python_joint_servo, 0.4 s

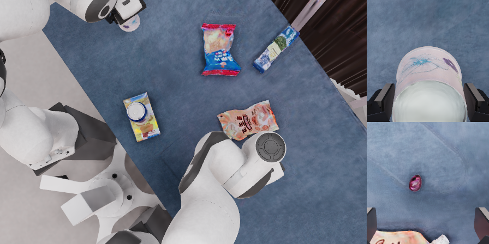R joints 15 9 -7 -141 -3 149 63, 473 -193 99, -1 -5 -100, -99 14 1, 85. L joints 11 -1 10 -147 0 146 65, 420 405 140, 0 0 -100, -100 0 0, 60. Camera 307 -93 1214, 5 10 -99, 81 -58 -1
right.servo_j([0.263, 0.162, -0.126, -2.464, -0.048, 2.606, 1.100])
right.gripper.move(0.085)
left.servo_j([0.187, -0.012, 0.170, -2.565, 0.003, 2.549, 1.140])
left.gripper.move(0.060)

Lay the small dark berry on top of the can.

right.servo_j([0.237, 0.206, -0.124, -2.448, 0.021, 2.645, 1.082])
